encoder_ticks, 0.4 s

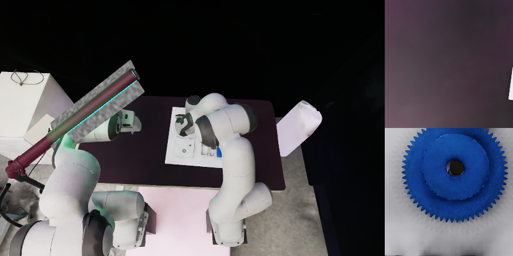R joints 17 31 1 -128 -1 160 70, 506 -85 18, 0 0 -100, -11 -99 0, 12. L joints 1 -38 0 -159 -1 121 46, 331 256 299, 0 -2 -100, 1 -100 2, 78. Camera -139 -40 1236, 46 -3 -89, -3 -100 2
2244,2405,2057,587,2034,3868,2846,12,2058,1620,2053,244,2041,3421,2572,78

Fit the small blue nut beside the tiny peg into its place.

2243,2373,2058,578,2035,3845,2846,0,2058,1620,2053,244,2041,3421,2572,78
